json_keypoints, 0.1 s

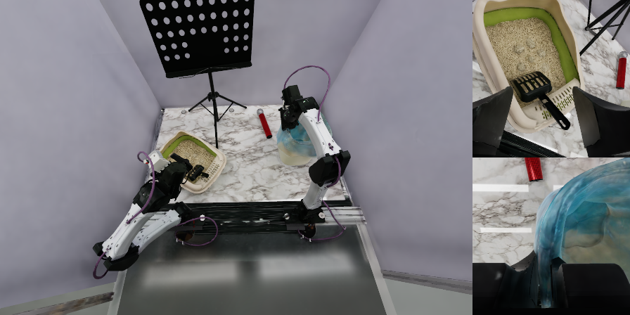R 397 -215 238, 46 1 -89, 7 -100 3, 11. L 186 290 256, 87 25 -43, 45 -78 44, 84. Camera -156 27 961, 47 1 -88, -2 -100 -2
{"right": {"points": [341.9, -216.6, 344.4, 396.1, -199.9, 237.5, 398.4, -230.9, 238.4]}, "left": {"points": [82.3, 260.3, 308.1, 209.3, 249.9, 279.0, 163.1, 330.5, 233.1]}}

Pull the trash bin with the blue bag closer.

{"right": {"points": [354.2, -209.1, 342.6, 414.6, -170.9, 240.0, 418.2, -241.0, 240.0]}, "left": {"points": [82.3, 260.3, 308.2, 209.3, 249.9, 279.1, 163.1, 330.6, 233.3]}}
